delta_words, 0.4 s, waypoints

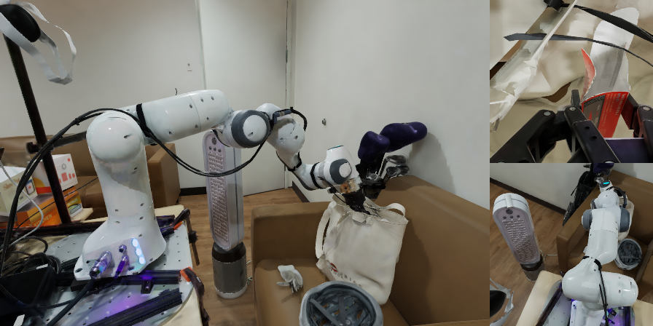R 458 544 813, 35 91 -24, -7 -23 -97, 42. Camera 563, -1 30 95, 100 4 0

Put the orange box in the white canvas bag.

R right 0 tipaway 0 open 15
